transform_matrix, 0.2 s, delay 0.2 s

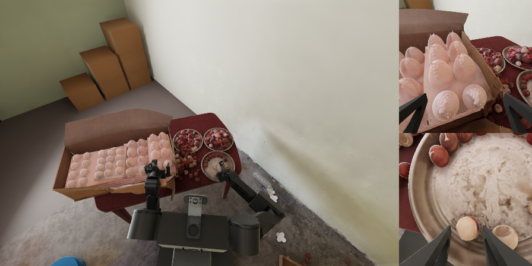R 437 -145 35, 41 38 -83, 49 -86 -15, 41. L 364 247 284, 93 2 -36, 3 -100 1, 99. Camera -110 -20 1204, 63 4 -78, 7 -100 1
right matrix: 0.769 0.487 0.414 0.437 0.342 -0.860 0.379 -0.145 0.540 -0.150 -0.828 0.035; gripper: 0.041
left matrix: 0.360 0.025 0.932 0.364 0.016 -1.000 0.021 0.247 0.933 0.007 -0.361 0.284; gripper: 0.099

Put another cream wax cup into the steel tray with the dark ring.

right matrix: 0.769 0.487 0.415 0.438 0.342 -0.861 0.376 -0.148 0.540 -0.147 -0.829 0.051; gripper: 0.042
